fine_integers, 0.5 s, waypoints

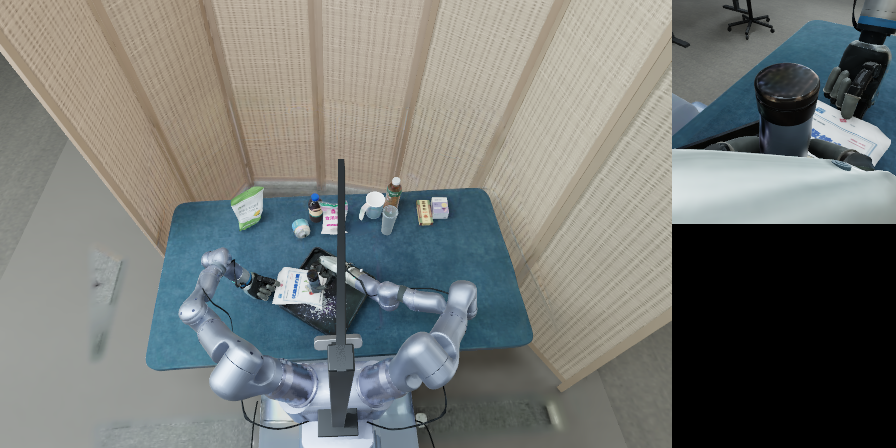R 357 63 129, -47 73 -50, 84 54 0, 39, tips -18 96 111, -42 132 132, -35 75 73, -49 70 65, -64 71 56. L 387 192 48, 13 -98 -14, 28 17 -94, 0, tips 3 101 98, 31 115 139, 37 66 97, 46 70 74, 63 69 66. Camera -194 7 1351, 54 -2 -84, -3 -100 0
35739,6256,12921,-10311,-18882,-5916,3866,-1817,9554,11068,-4216,13159,13167,-3459,7491,7303,-4904,6999,6478,-6374,7149,5575,38690,19166,4789,1895,21683,-18461,27,327,10095,9815,3050,11467,13854,3715,6637,9696,4623,6982,7401,6278,6923,6634

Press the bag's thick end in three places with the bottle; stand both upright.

31556,6967,11921,-10221,-18892,-5788,0,-1837,9523,11112,-4209,13116,13163,-3459,7491,7303,-4904,6999,6478,-6374,7149,5575,38695,19147,4809,1913,21711,-18348,0,369,10077,9946,3050,11468,13854,3715,6637,9697,4623,6982,7400,6278,6923,6633
